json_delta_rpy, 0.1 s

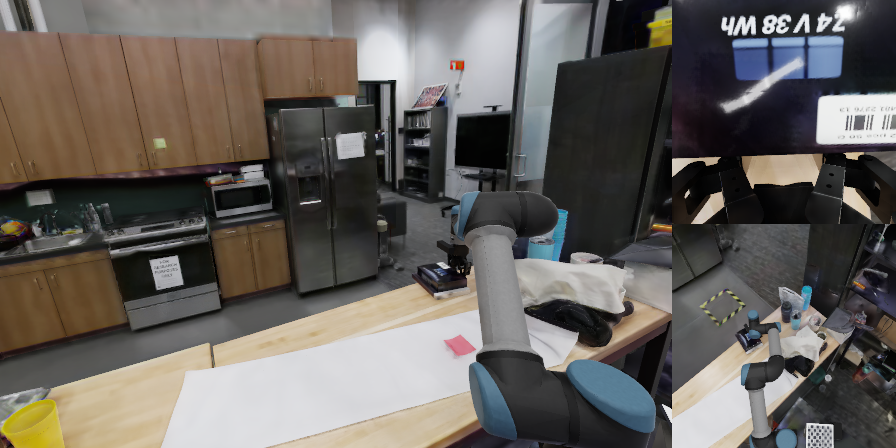R 779 226 25, 0 0 -100, 84 55 0, 55. Camera -549 255 677, 89 34 -30, 34 -94 -6

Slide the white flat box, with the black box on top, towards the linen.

{"arm": {"position": {"x": -0.7, "y": 2.0, "z": 0.0}, "rotation": {"roll": -0.1, "pitch": 0.0, "yaw": 0.3}, "grip": 0.65}}
